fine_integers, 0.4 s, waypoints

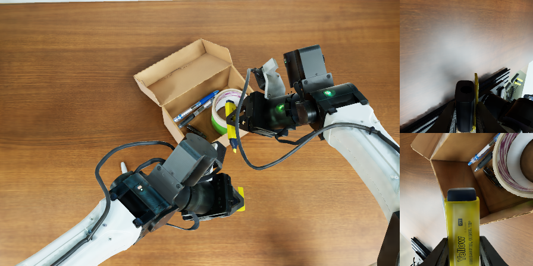R 339 -56 167, 16 69 -70, 2 -71 -70, 23. L 178 -46 166, 2 -70 -71, 2 -71 70, 15. Camera 30 33 916, 36 -2 -93, -3 -100 1
33863,-5639,16693,-23587,550,-1931,2341,17807,-4622,16583,23593,356,186,1517

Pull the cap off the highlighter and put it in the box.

36546,-12711,17321,-26177,-1429,-2538,0,27304,-1924,17367,26568,5189,1364,0
